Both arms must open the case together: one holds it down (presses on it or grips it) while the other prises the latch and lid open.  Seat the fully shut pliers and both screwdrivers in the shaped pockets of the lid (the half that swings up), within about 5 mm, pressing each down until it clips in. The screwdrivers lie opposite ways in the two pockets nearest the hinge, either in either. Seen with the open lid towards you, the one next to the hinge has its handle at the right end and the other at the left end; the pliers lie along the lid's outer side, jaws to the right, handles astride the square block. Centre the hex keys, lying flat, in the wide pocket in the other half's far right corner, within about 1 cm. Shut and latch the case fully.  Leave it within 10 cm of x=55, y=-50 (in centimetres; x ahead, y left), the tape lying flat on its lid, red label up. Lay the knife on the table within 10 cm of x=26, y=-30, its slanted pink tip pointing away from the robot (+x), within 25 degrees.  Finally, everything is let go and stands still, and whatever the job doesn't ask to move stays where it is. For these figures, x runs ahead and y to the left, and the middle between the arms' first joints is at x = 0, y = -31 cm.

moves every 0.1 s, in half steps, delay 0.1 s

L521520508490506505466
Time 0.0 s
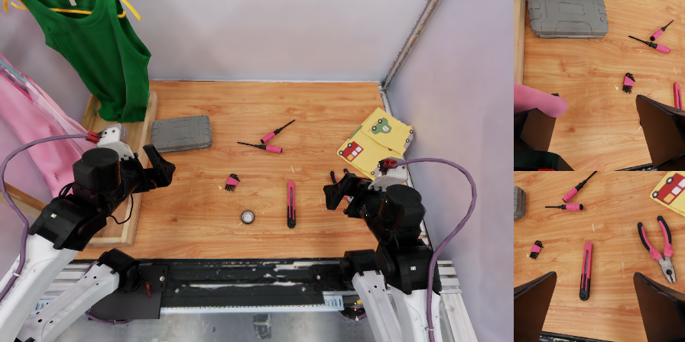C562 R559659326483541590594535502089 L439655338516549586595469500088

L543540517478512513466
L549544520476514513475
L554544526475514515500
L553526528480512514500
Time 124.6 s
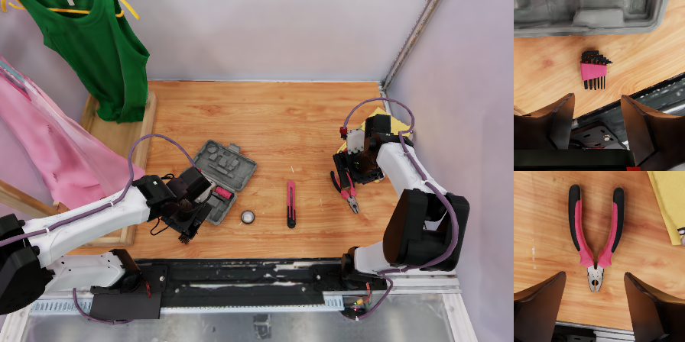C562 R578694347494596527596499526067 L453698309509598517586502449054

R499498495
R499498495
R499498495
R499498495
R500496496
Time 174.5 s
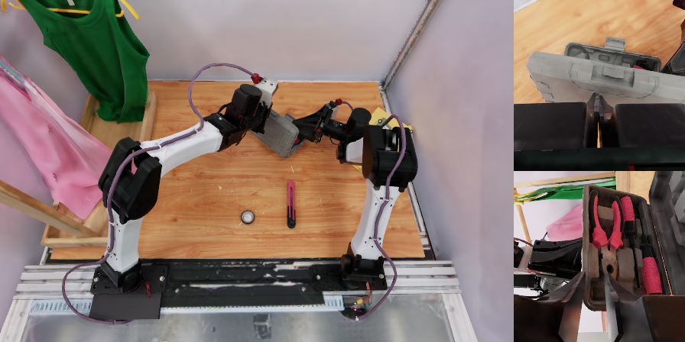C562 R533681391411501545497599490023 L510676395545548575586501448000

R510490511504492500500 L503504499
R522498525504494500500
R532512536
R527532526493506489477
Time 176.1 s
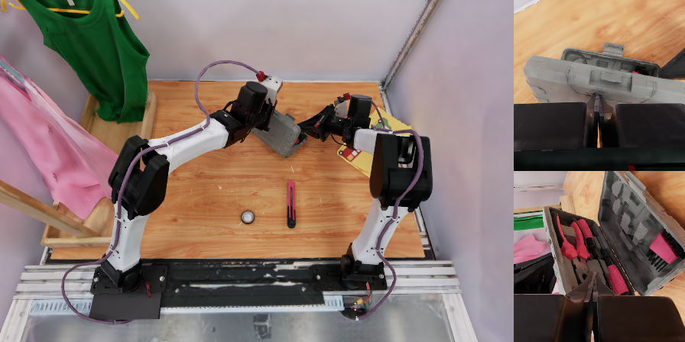C562 R538686394428538558535592484000 L513677397545549575586501449000

R507524485493508484500 L506506509
R507524485495504490500 L504504505
R505522484492502493500 L501504503
R503518483494500494500
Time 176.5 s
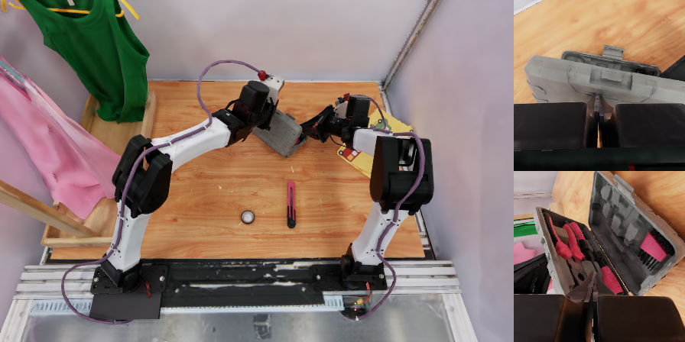C562 R539687393434544561542589481000 L515678399545549575586501449000

R501512487
R499506490
R499498497
R498496499
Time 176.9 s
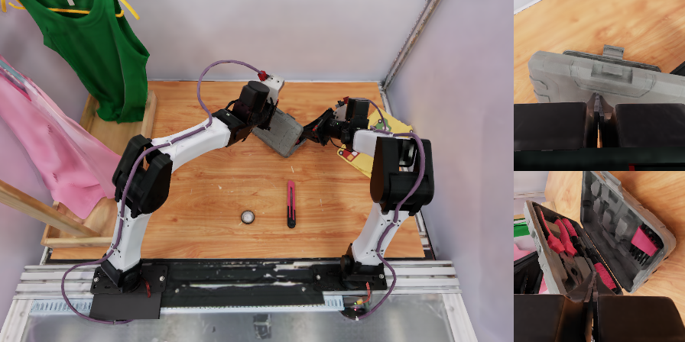C562 R540690392435548560544587479000 L515678399545549575586501449000

R498496499
R497496501
R497496501
R497496501
R497496501
hold
hold
R497496501
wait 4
L503502502
L506504506
R504504505 L510506511
R506510509 L514508516
R512520514 L518510520
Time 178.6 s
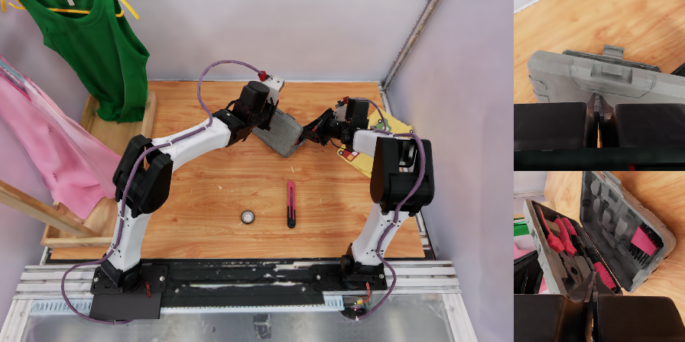C562 R540690391435548559545587479000 L515678399544549575586501449000

R516530519 L518508520
R520542524 L514506516
R525552529 L510504511
R525558532 L500512496499504502540
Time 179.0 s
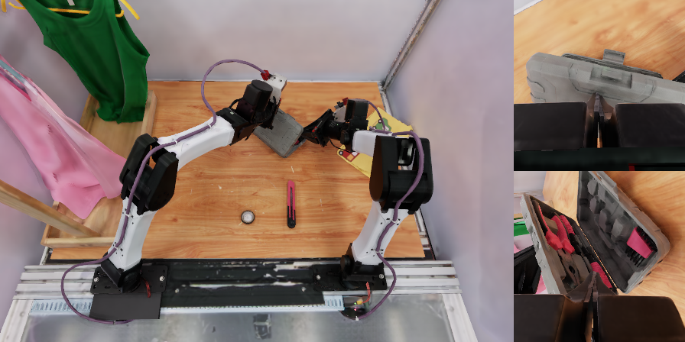C562 R540692392435548558544587478000 L516680401544549575586501449000

R526556534 L492518483499508502540
R527554533507502500500 L485528475499510502540
R522550530508500498500 L480532464497514501513
R518544528510500499500 L483504466504516498509
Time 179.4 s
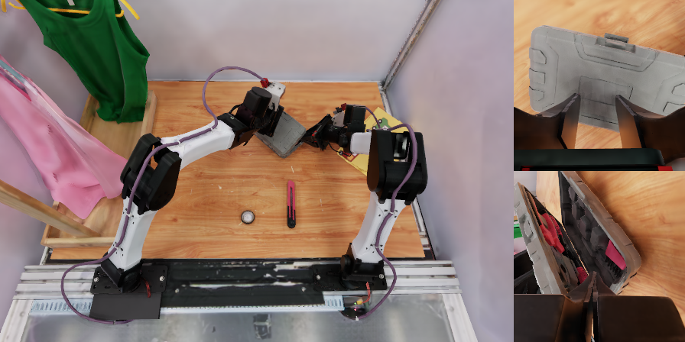C562 R541700393435549558544587476000 L514689398543555572585502448044

R516536524510500499500 L487476471509518494500
R532520510510500499500 L485474475511516493500
R546510493509500501500 L483478478511516493500
R558508477507500500500 L480484479510516495500
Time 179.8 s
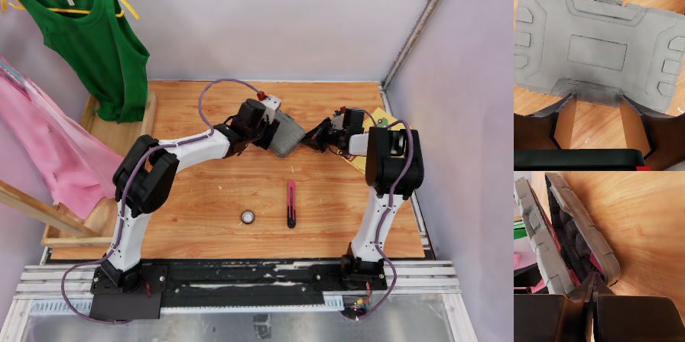C562 R542705394435549558544587477000 L511695391546558567582501443050

R567508463 L479488480509516494500
R564500495 L483480485511516493500
R561494530 L488472488511514493500
R555482564 L492468493512514491500
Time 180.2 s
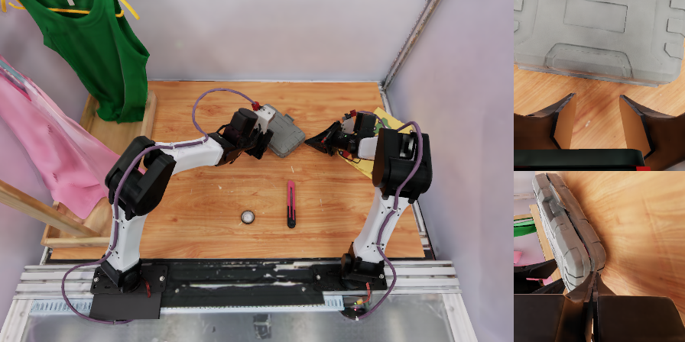C562 R550704391435547559543588478000 L507701385549561563579500438050

R544486562 L498462499512512491500
R530508546503492490500 L501458505512508491500
R518532528501486482500 L503456511514506492500
R508534526509478473500 L504454512514504492500
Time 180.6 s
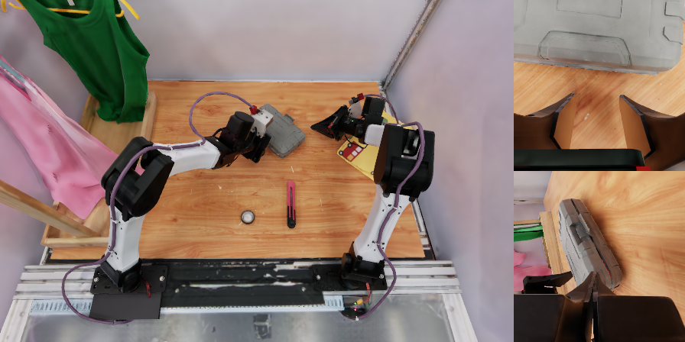C562 R554696401434543562545588486000 L506702383551561561577500436050

R503528530518472466500 L503456511511504493500
R492526525523468462500 L501458510511504493500
R484532526522468460500 L501460510510504495500
R483538525523468458500 L500472507508502495500
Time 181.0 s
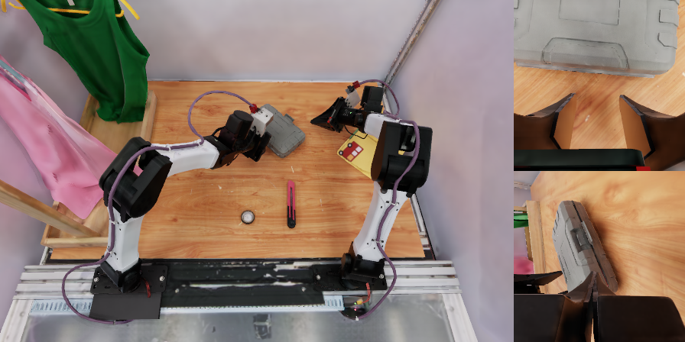C562 R553693407432545558558582504000 L506699384553558562576500435050

R487540525523470455500 L500490504
R492540528524470456500 L500506500
R494540529525472455500 L499512497
R494540529525472455500 L499512497
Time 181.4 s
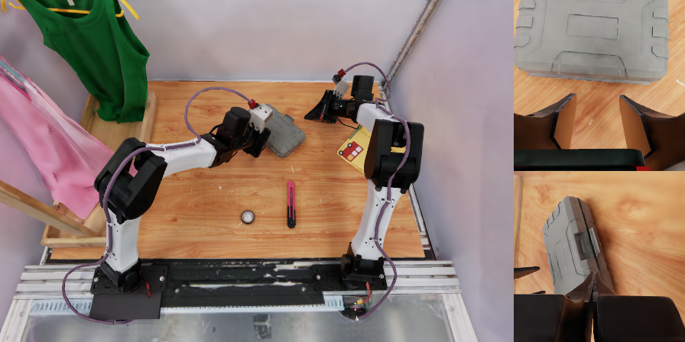C562 R547692411431548554568568526000 L507695385555554564575501434050

R494542529524472453500 L498512496
R493540531524470453500 L499512497
R495538532525470455500 L498512496
R496540530525472455500 L498512499
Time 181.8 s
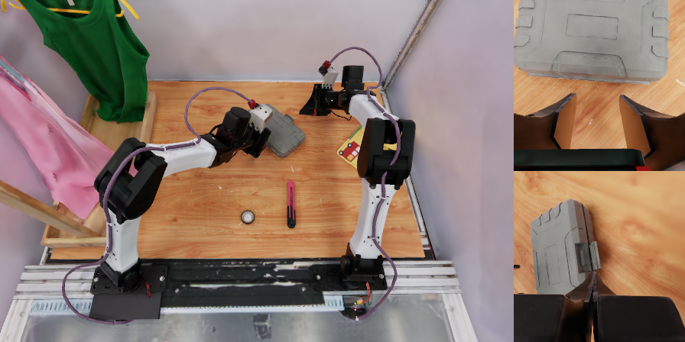C562 R542690416432552551573549548000 L507695385555554564575501434050

R497542528524472453500 L498512499
R505544522516480463500 L498510499
R507542523515482464500 L499510497
R511542521513484468500 L498510499
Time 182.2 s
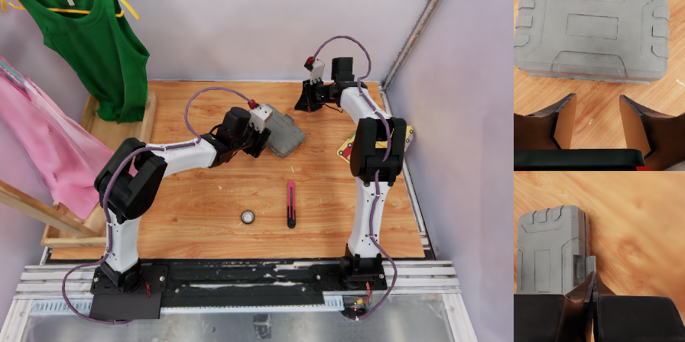C562 R538688419433556549572531563000 L507695385555554564575501434050

R512542523513486468500 L498510499
R512540519508490475500 L498510499
R510540515506490475500 L498510499
R511540516505490477500 L499510497
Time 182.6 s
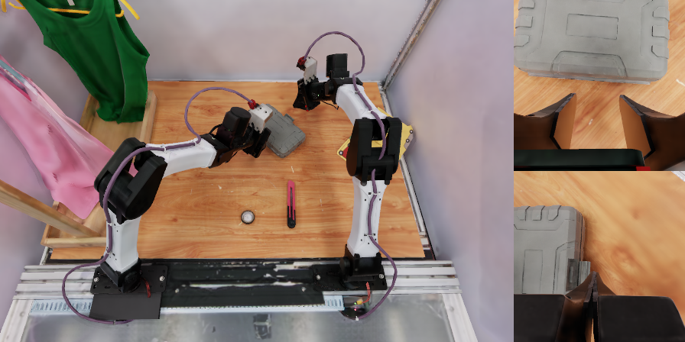C562 R536688421435559548568516572000 L507695385555554564575501434050

R511538521507490476500 L499508497
R506538520508490475500 L498506499
R510540515506492478500
R512540512501496482500
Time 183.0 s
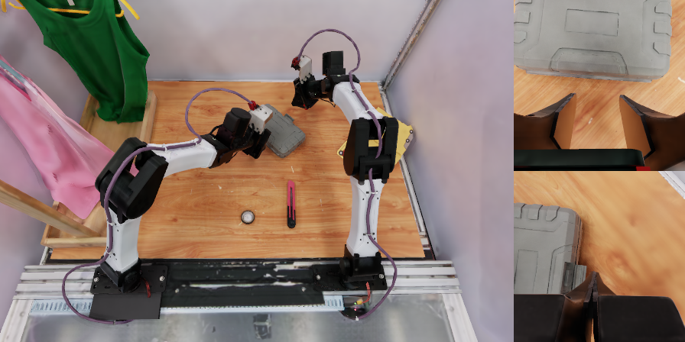C562 R535687423436560548565507576000 L507696385555555563575501434050

R517542510498498487500
R522542511496502491500
R522540511496502491500
R520540510495504492500
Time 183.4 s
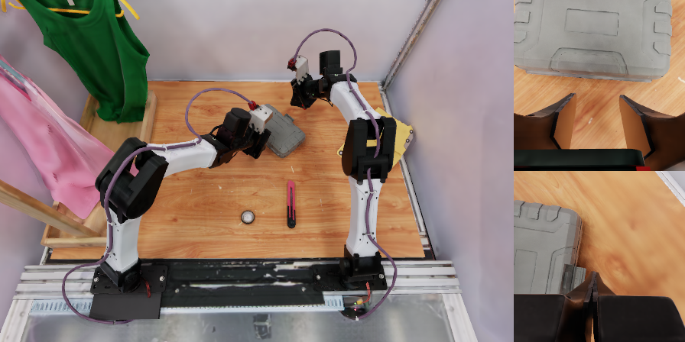C562 R534687423437561548562502579000 L507696385555555563575501434050

R519536507494504494500
R517526503496504495500
R510506503
R504492505
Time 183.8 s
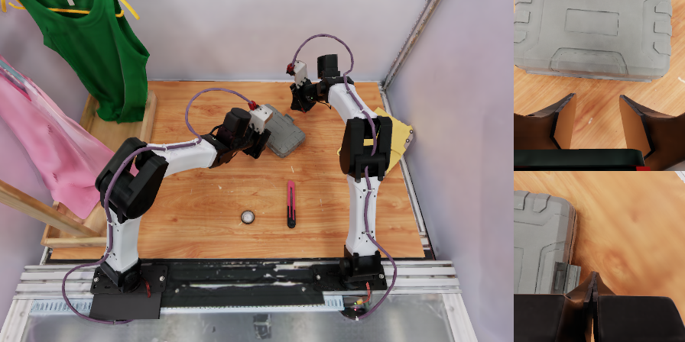C562 R535694424440565546562503578000 L507696385555555563575501434050

R504490505
R502492501
R502494501
R502494501
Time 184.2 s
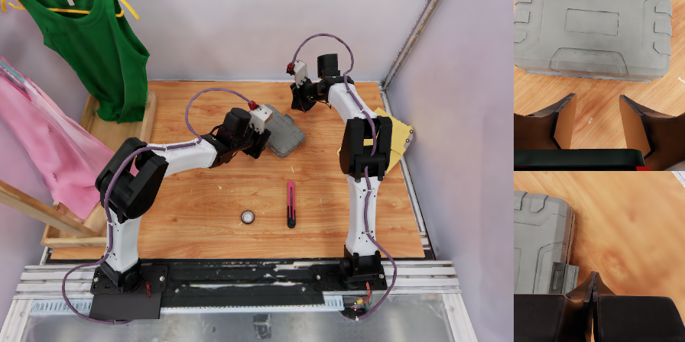C562 R535693424440565547563502578000 L507696385555555563575501434050

R502494501
R502496501
R500496500
R500496500
R498496499
R498496499
R498496499
R498496499
R498496499
R498496499
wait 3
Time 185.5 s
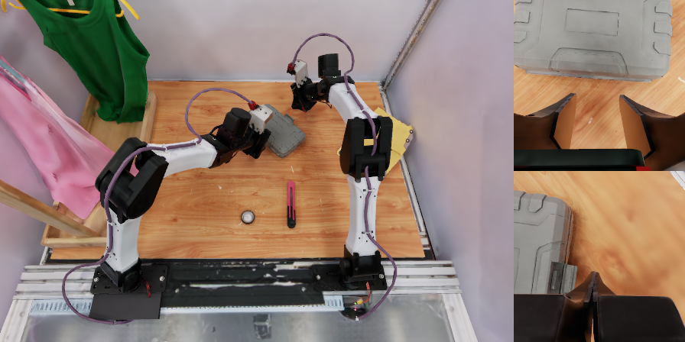C562 R535693425440565547563501578000 L506696385555555563575501434050

R508500502499502502500 L501512510500506500500
R515502507 L499526521500510500500
R523502512499506502500 L503532530500514500500
R528504515499508502500 L512526538504516498500
R527506517499508502500 L532496543509514494500
R525506520499508502500 L549468546512514491500
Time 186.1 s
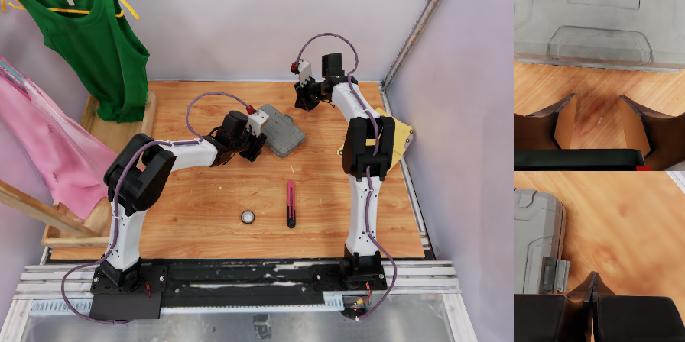C562 R539693425441565549565501576000 L504707387554560559574499433050

R523508521499508502500 L553460544512512491500
R519508523499508502500 L546466535510510495500
R516516519497508501500 L538474526507508497500
R511520516496506500500 L529480513505508499500
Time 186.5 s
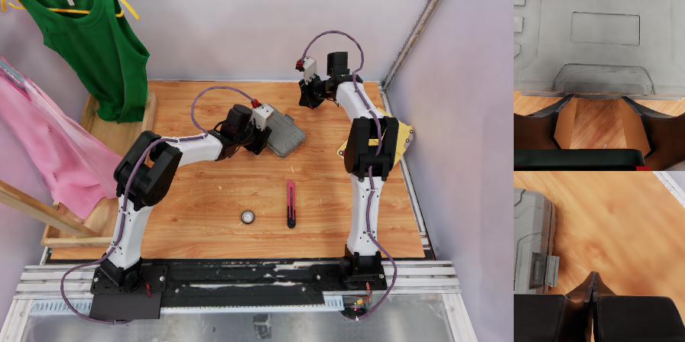C562 R542691427442564551566500575000 L508705393557556560573499431050

R507526511495504501500 L529480513505506499500
R504528509493504500500 L531476514505506499500
R504530505493504500500 L534474518507506497500
R504530505493504500500 L534472521507506497500
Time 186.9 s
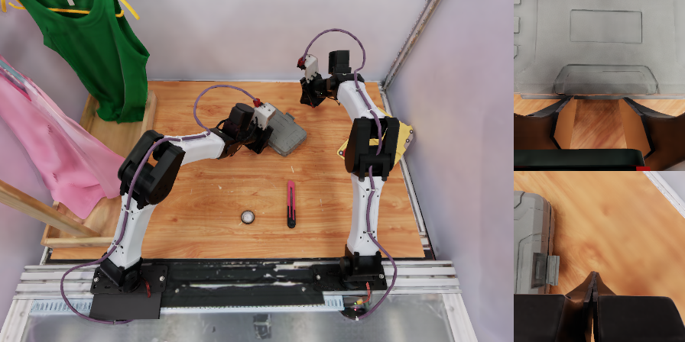C562 R543690428443563552567499574000 L510706394557558559572499431050

R504530505493504500500 L532472520508506495500
R504528505493504500500 L528470515508506495500
R503520502495504501500 L525470513509506496500
R503506499 L524466510509506496500
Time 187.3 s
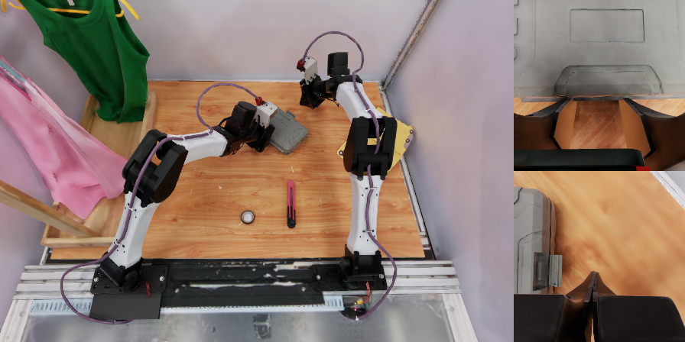C562 R543694429443564551568501574000 L511707396556558559572499431050

R503496499 L524466510509506496500
R500494500 L524466510509506496500
R500494500 L524466510509506496500
R500494500 L523468509509504496500
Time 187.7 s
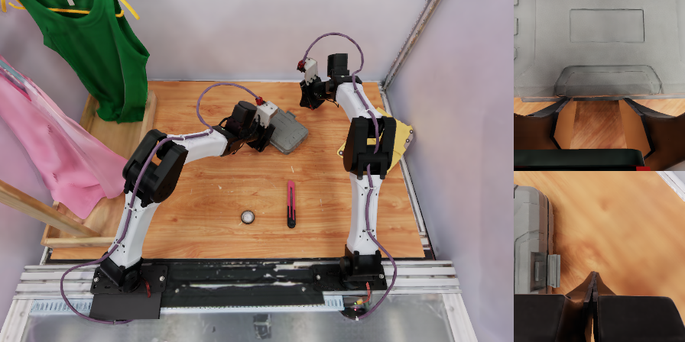C562 R544695429443564551568502573000 L511706396556559558572499431050

R500494500 L519470507508504495500
R500494500 L515480502505504496500
R500494500 L509488501
R500494500 L507490500
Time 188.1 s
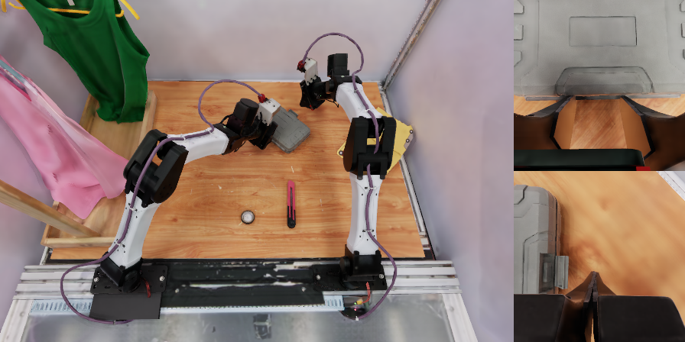C562 R544695429443565551569502573000 L513704397557557559571501430050

R500494500 L504492500
R500494500 L504492500
R500494500 L504492500
R500494500 L504492500
R500494500 L504494500
R500496500 L502494501
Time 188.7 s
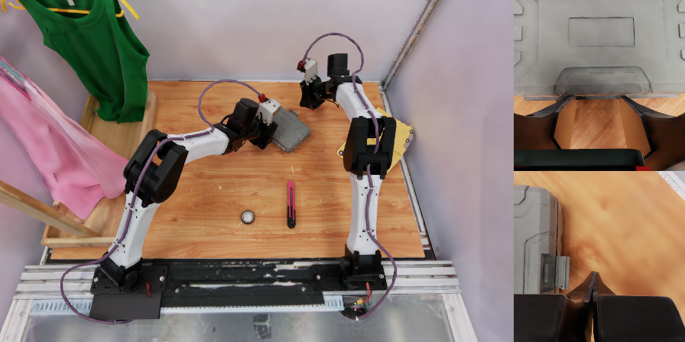C562 R544695429443565551569502573000 L513703397558556559571500429050

R500496500 L502496501
R500496500 L500496500
R500496500
R500496500
R500496500
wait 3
R492520498501496498500
R487544494501494498500
R487554494
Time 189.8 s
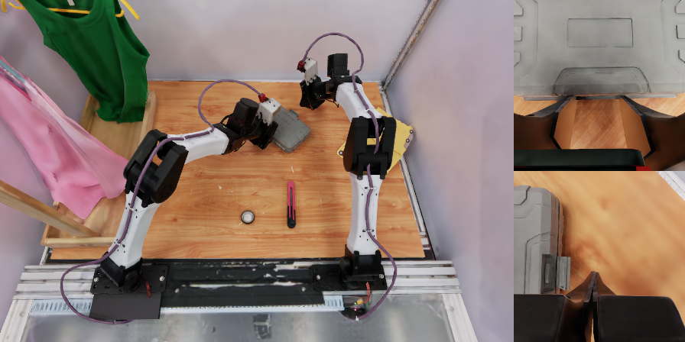C562 R544695429443564551569502573000 L514703397559556559571500429050

R488564493
R490560497
R490558501
R491552499
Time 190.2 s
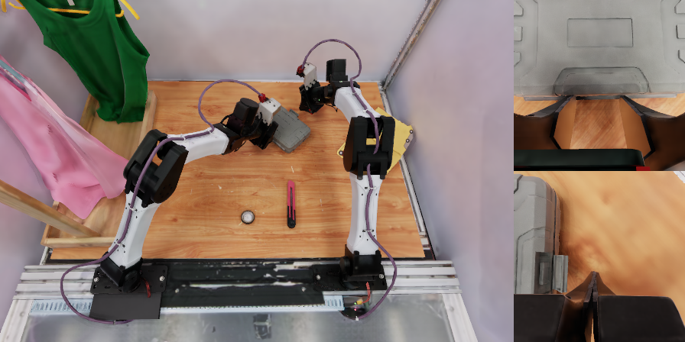C562 R544700428443564551568502573000 L514703397559556559571500429050

R492546498
R487544490
R483544482
R477538477496496500500
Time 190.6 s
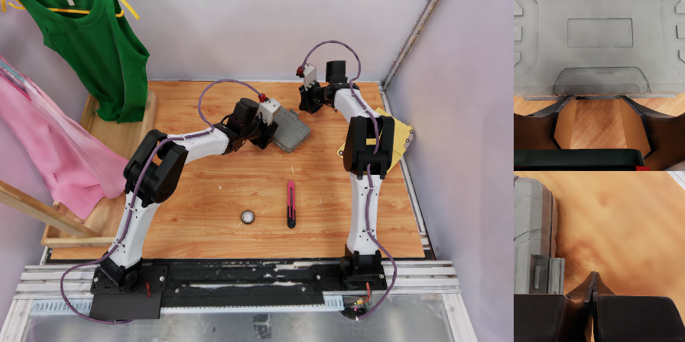C562 R544700429443563553568500573000 L514703397559555559571500429050

R473524474
R469502479
R468482483
R467472485
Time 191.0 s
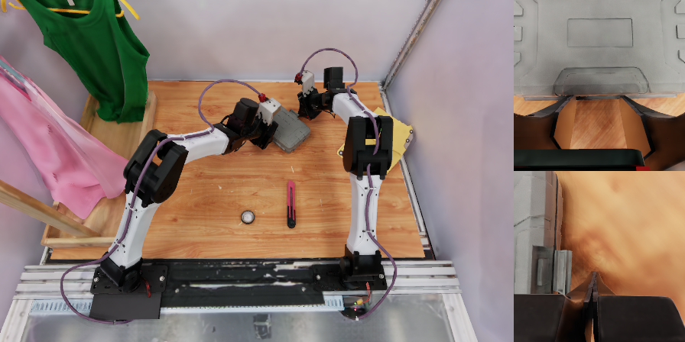C562 R543705426443565550568503573000 L514703397559555559571500429050

R469474486
R469484481
R468494476
R465502469
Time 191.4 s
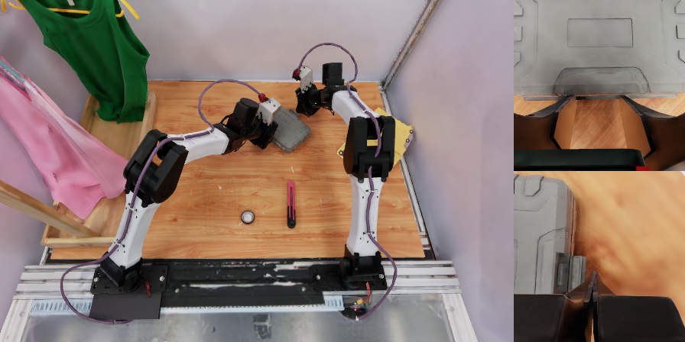C562 R540699425443564552567500574000 L514703397559555559571500429050

R461504467
R460506466
R457510467
R461512472
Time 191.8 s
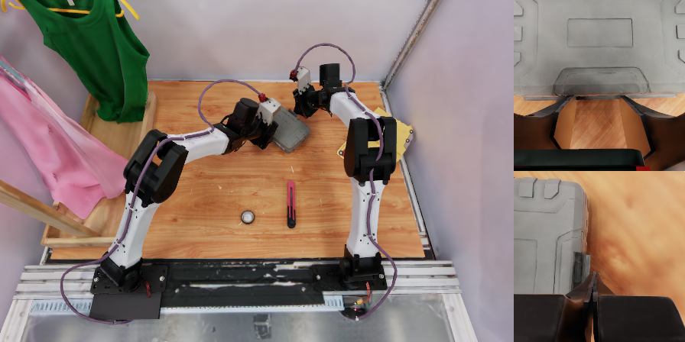C562 R537697421443564552567500574000 L514703397559555559571500429050

R468512476
R464510471493498503500
R460510469492498502500
R457508467491496504500
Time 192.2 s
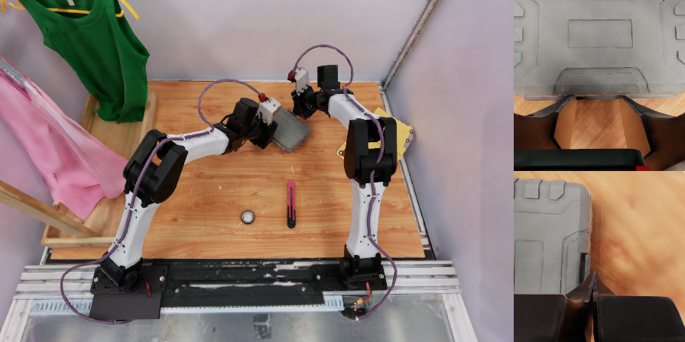C562 R537696421445564554568497573000 L514703397559555559571500429050

R456508464490496505500
R458512465490496505500
R458516465489494507500
R459518468489494507500
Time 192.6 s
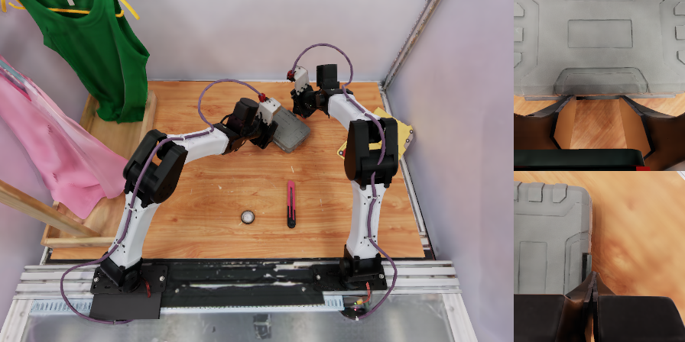C562 R536694420446564556569496572000 L514703397559555559571500429050

R459522468487494506500
R459522468487492506500
R459522468487492506500
R460522469489492507500
R464522471489492507500
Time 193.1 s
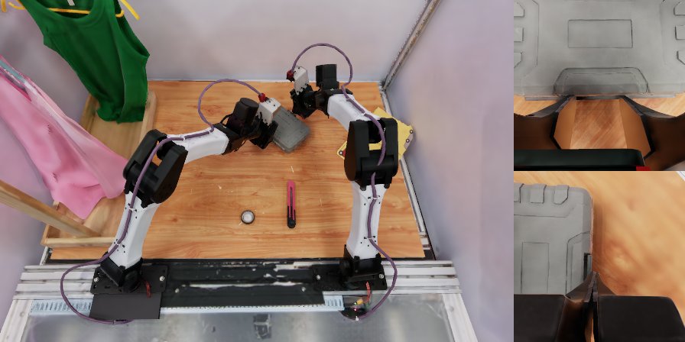C562 R535694420447564556569496572000 L514703397559555559571500429050

R473518474490494505500
R475520476488494504500
R475520476488494504500
R497516498487492506500 L496492491
